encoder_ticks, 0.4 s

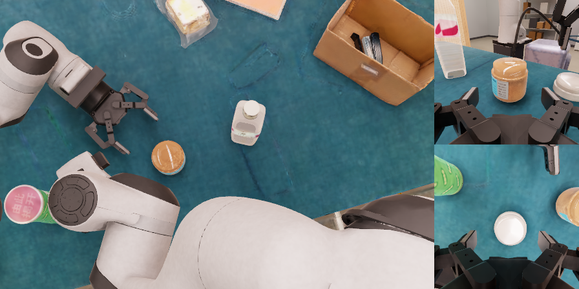R joints 34 14 21 -134 -11 148 -5, 300 176 104, 2 0 -100, 40 -92 1, 85. L joints 30 61 -31 -91 -16 84 99, 445 114 58, -75 -62 -24, -64 77 0, 85. Camera 215 -5 1077, 17 -4 -98, -20 -98 0
2433,2209,2285,525,1920,3728,1990,85,2384,2743,1690,1013,1861,3003,3169,85

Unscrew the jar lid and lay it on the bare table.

2414,2162,2306,503,1975,3697,1947,85,2384,2743,1690,1013,1861,3004,3169,85
